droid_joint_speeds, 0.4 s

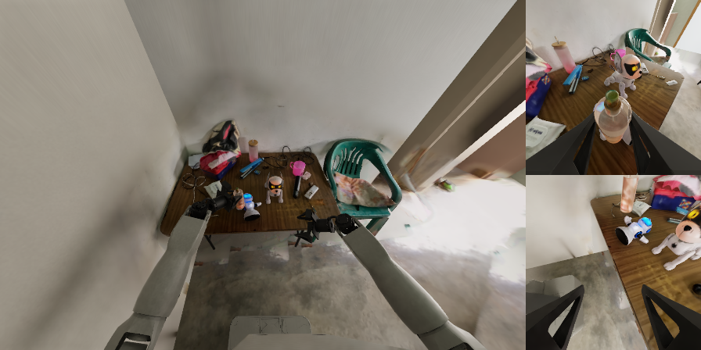R joints 0 -33 19 96 -2 -15 57, 495 -121 147, 23 79 -57, 96 -28 0, 89. L joints 3 24 -9 -93 11 20 36, 630 183 217, 68 -63 -38, -68 -74 0, 46. Torso joints -205. Base. Camera 158 58 865, 69 -1 -73, 0 -100 1

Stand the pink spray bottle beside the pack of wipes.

[-0.01, -0.01, 0.01, 0.01, 0.01, -0.01, 0.01, 0.00, 0.05, -0.06, 0.14, 0.17, 0.01, 0.02, -0.20, 0.63, 0.000, 0.000, 0.000, 0.000]
